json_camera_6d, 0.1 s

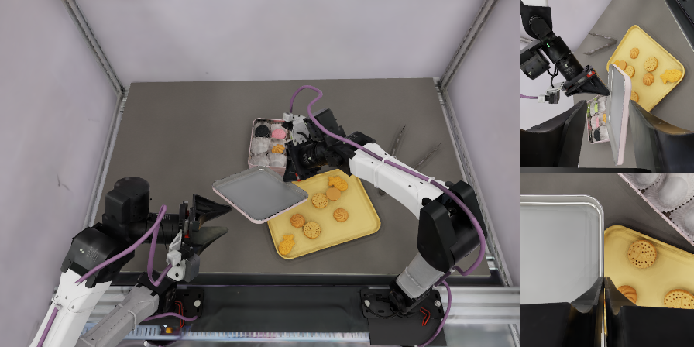R 71 8 938, -60 15 79, 74 -29 61, 2. L -73 95 709, 97 8 24, -17 91 38, 45. Camera 965, -4 -49 -87
{"right": {"position": [0.071, 0.008, 0.938], "rotation": [-0.317, -0.946, -0.061, 0.735, -0.286, 0.615], "gripper": 0.002}, "left": {"position": [-0.073, 0.095, 0.709], "rotation": [0.184, 0.411, -0.893, -0.165, 0.908, 0.384], "gripper": 0.045}}

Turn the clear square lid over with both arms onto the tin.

{"right": {"position": [0.106, 0.027, 0.902], "rotation": [-0.334, -0.940, 0.068, 0.681, -0.191, 0.707], "gripper": 0.000}, "left": {"position": [-0.054, 0.081, 0.733], "rotation": [0.208, 0.394, -0.895, -0.128, 0.919, 0.374], "gripper": 0.045}}
